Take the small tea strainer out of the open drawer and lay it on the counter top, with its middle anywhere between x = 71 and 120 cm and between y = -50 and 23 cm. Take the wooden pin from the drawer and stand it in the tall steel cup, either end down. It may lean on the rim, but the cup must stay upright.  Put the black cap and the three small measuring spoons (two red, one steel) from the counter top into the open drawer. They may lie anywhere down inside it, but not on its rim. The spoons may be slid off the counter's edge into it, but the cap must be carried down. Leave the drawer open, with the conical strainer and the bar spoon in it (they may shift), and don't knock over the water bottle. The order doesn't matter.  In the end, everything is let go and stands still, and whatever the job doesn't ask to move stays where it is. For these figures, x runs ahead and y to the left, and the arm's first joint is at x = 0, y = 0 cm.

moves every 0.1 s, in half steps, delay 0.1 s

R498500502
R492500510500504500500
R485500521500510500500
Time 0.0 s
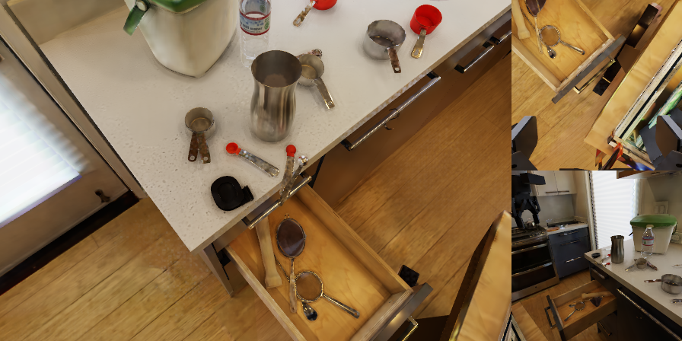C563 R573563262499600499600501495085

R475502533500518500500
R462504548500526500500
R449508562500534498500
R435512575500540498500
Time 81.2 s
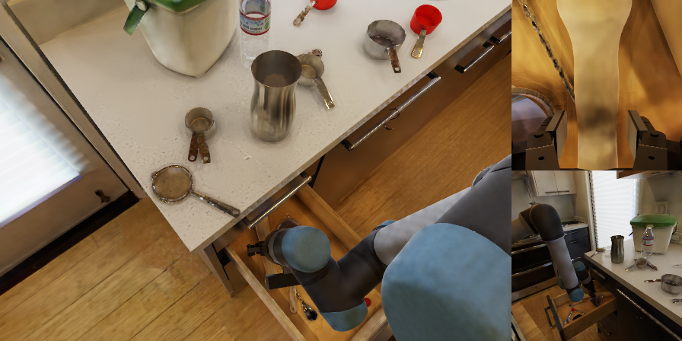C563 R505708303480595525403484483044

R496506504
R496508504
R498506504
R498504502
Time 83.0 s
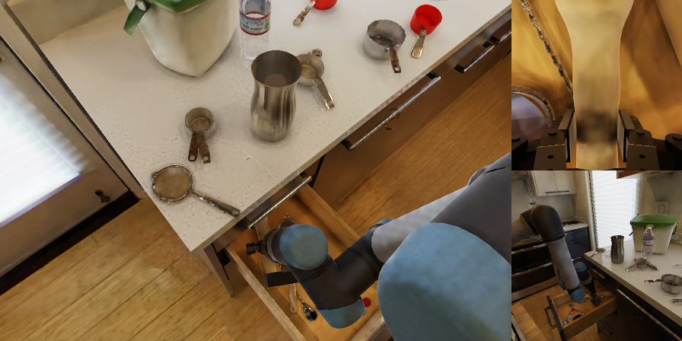C563 R505710304480595524403484483030

R500498500500500500470
R500498500500500500470
R511480488
R523462475498498498490
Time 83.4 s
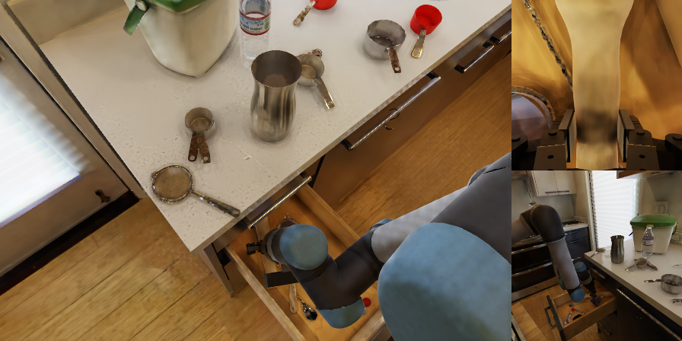C563 R505710303480595524403484483030

R540438450486492495490
R555420430474484491490
R566406409461478488490
R574398397451474486490
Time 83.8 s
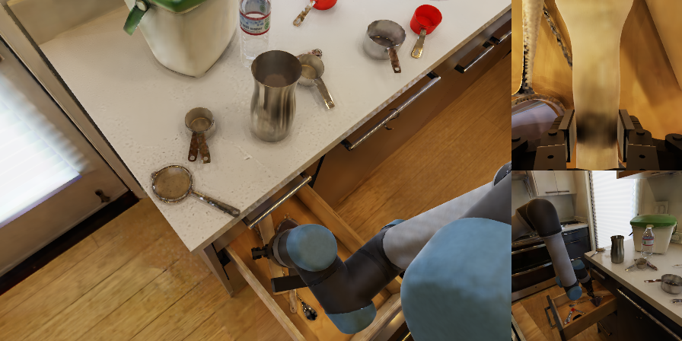C563 R509704298482597519403485481030

R577394391447472484490
R581390386445472484490
R578376393443478488490
R576364403444486492490
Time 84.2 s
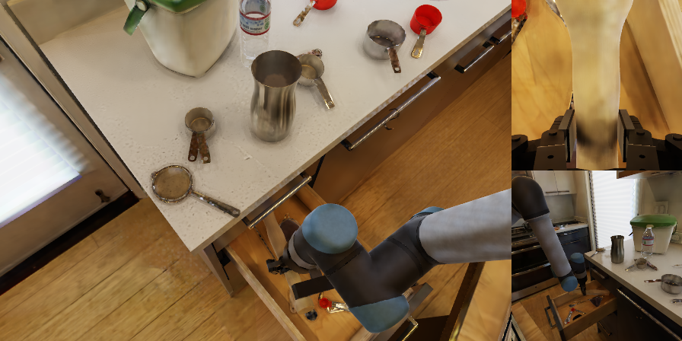C563 R518692285488599496405487473030

R563346429448504502490
R550334456452520510490
R537326480459536516490
R528322497463546520490
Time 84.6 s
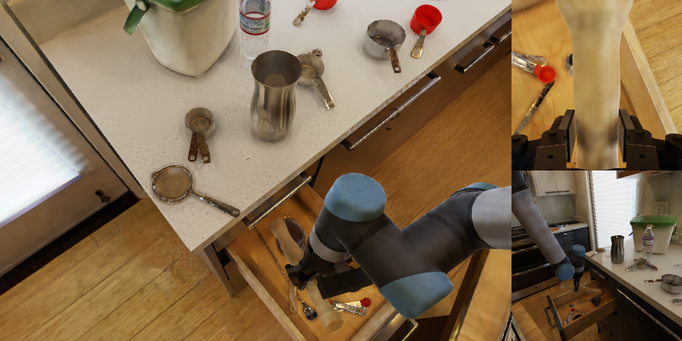C563 R526674275489596474405482475030

R522320507467550521490
R521320513469554523490
R519320515469556523490
R519320517469556523490
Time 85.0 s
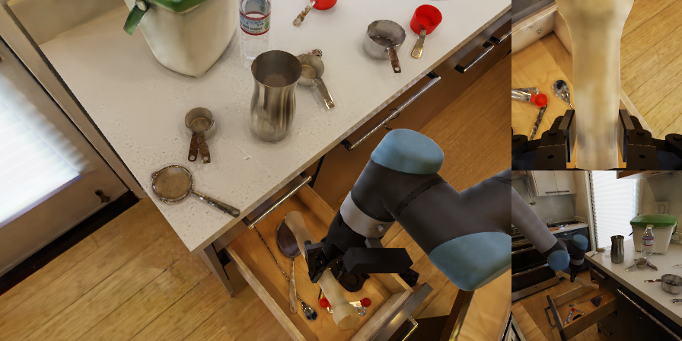C563 R529653275474589463404472498030

R517320519469556523490
R517322519469556521490
R517322519469556521490
R519322519469556521490
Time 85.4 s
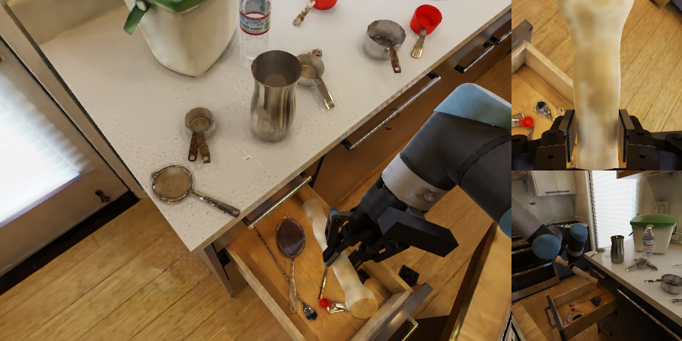C563 R531631277457581460410464524030

R517322521469556523490
R515322525469556523490
R509324534467556523490
R504328540467556523490
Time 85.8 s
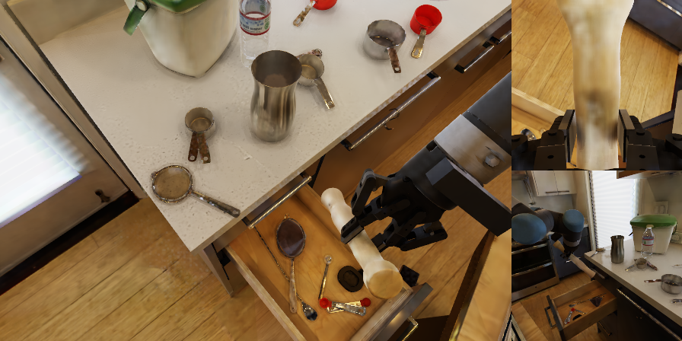C563 R533610280441571462422461549030

R496332552469556521490
R491334562469558521490
R481338577469558521490
R476342587469556523490
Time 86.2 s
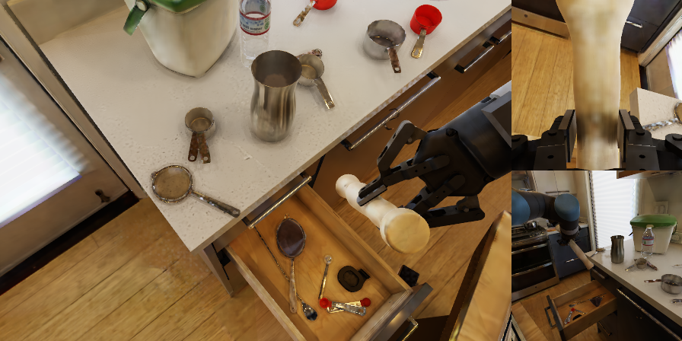C563 R533590285427560468439463571030

R464348602469556523490
R471386581477542517490
R466388590477542517490
R456392600477542517490
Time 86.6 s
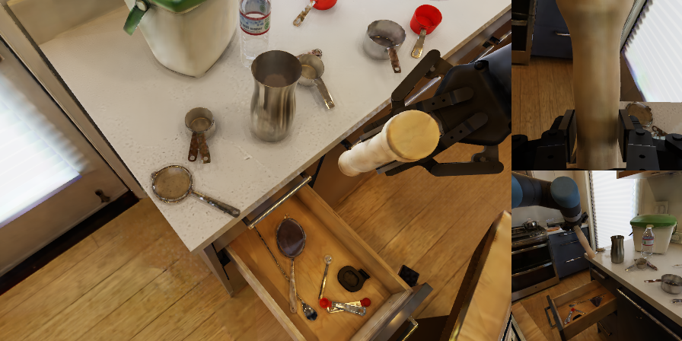C563 R530573295416550479460469586030

R447388616477546519490
R437386631475548519490
R450412602481536517490
R446412606479536517490
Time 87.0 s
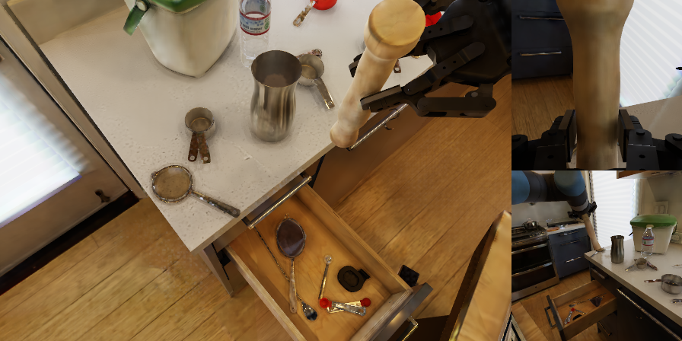C563 R524561308410543491479476595030

R443412611479538517490
R437404623477542519490
R431396631475546519490
R428392637475546521490
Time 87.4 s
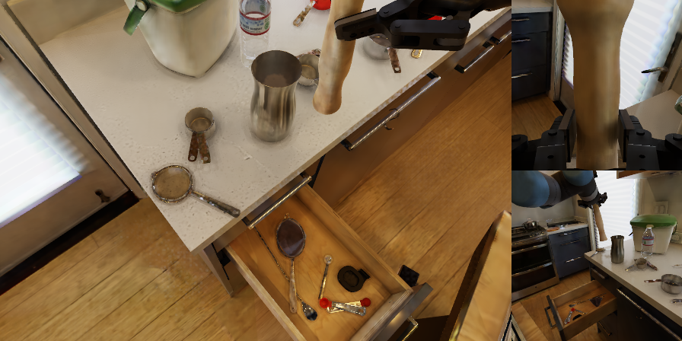C563 R517551322407537502496484599030

R442416605481536517490
R446420600481534517490
R448424596481534515490
R459442576487526513490
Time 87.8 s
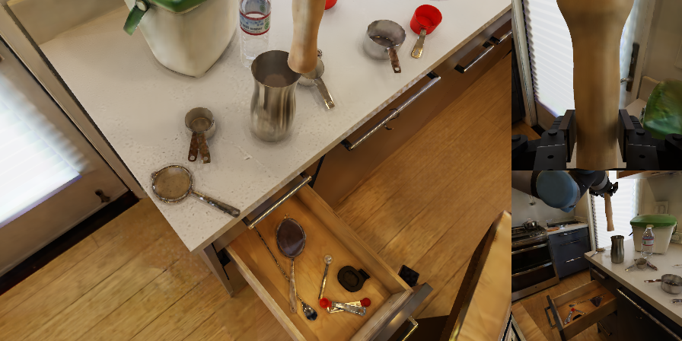C563 R510540336406531515514494599030

R470458553490518508490
R481474531494510506490
R489486516498504504490
R494492508
